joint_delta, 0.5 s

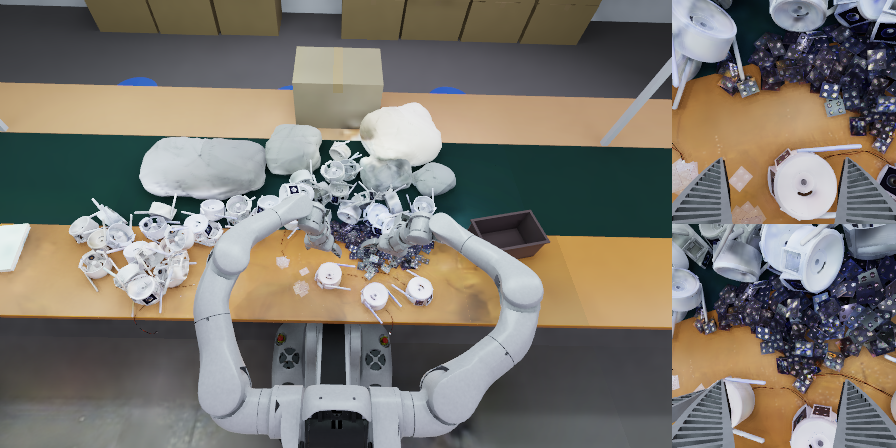R joints 27 -54 -123 -96 165 -31 -44, 580 -158 172, 26 25 -93, -18 -94 -30, 119. L joints -20 19 120 -67 -156 51 38, 599 46 135, 19 -10 -98, -28 -96 4, 118. Camera -92 16 1373, 55 -1 -83, 1 -100 2

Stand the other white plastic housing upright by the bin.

R480595498355524748393501 L515575457548665591343502
